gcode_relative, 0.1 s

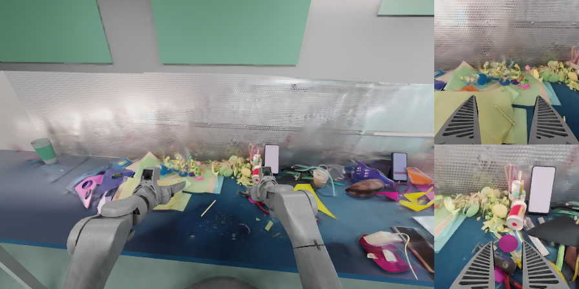R 487 -158 53, 78 -2 -62, 0 -100 3, 56. L 438 225 129, 88 -8 -47, -9 -100 0, 119. Base. Camera -117 25 636, 87 0 -50, 0 -100 0

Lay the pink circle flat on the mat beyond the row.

T1 G91 G1 X6.6 Y-0.7 Z-3.7 A-0.2 B0.6 C-0.1 S56.2
